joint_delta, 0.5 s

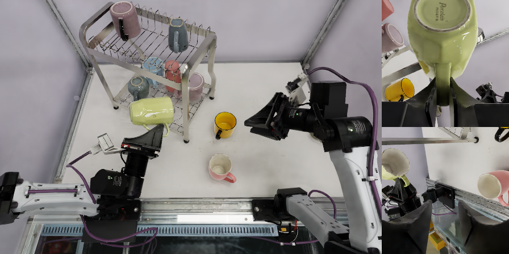R joints 5 54 69 -61 -39 42, 188 -163 309, 50 68 -54, -9 -58 -81, 39. L joints -81 45 15 63 -68 -35, 181 110 306, 96 -16 21, -26 -36 90, 13. Camera -126 2 848, 50 2 -87, 0 -100 -2

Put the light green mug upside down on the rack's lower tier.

R822529469499829499501 L738432473209779519487
